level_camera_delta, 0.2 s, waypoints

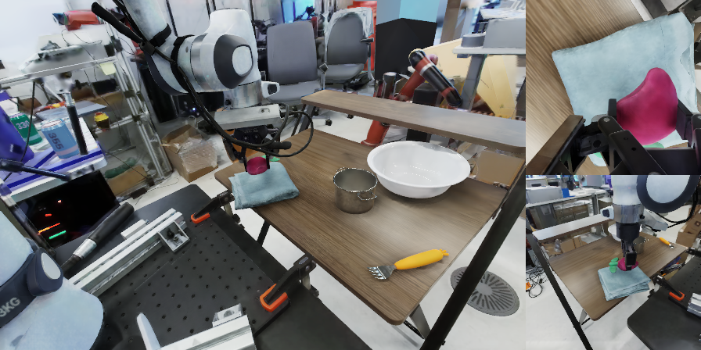R -64 336 576, 0 100 -2, -100 0 1, 53. Camera 420, -8 53 84, 99 15 0

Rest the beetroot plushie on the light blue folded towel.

R495528503502497500461
